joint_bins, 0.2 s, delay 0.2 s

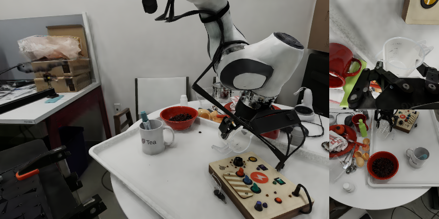R joints -22 60 11 -87 27 146 -106, 686 -86 48, 14 38 -91, -93 37 1, 74. Camera 155 -369 396, 59 71 -39, 75 -66 -7

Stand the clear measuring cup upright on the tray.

128 127 128 127 128 129 128 255
